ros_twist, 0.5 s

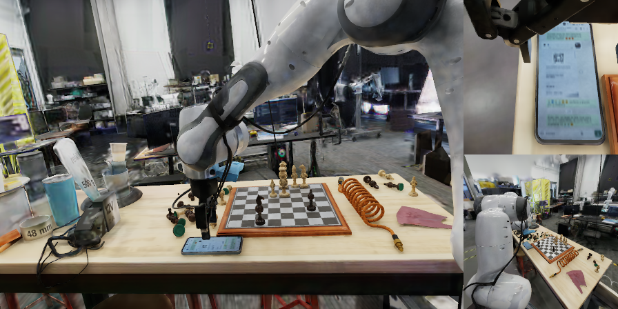R 494 328 51, -1 0 -100, 91 -41 -1, 88. Camera -217 432 441, 94 -25 -24, -28 -95 -10

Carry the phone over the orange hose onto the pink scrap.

twist: {linear: {x: 0.009, y: 0.020, z: -0.013}, angular: {x: 0.00, y: 0.00, z: 0.00}}
gripper: {position: 0.089}
